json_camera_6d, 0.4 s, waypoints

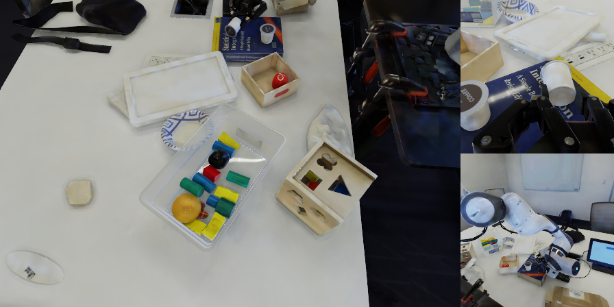R 24 -447 862, -48 88 6, -84 -48 26, 38. Camera 647, -1 -45 -89
{"arm": {"position": [0.024, -0.447, 0.862], "rotation": [-0.257, -0.074, -0.964, -0.840, -0.475, 0.261], "gripper": 0.038}}

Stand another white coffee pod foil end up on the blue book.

{"arm": {"position": [0.023, -0.441, 0.866], "rotation": [-0.248, -0.066, -0.966, -0.845, -0.473, 0.249], "gripper": 0.070}}
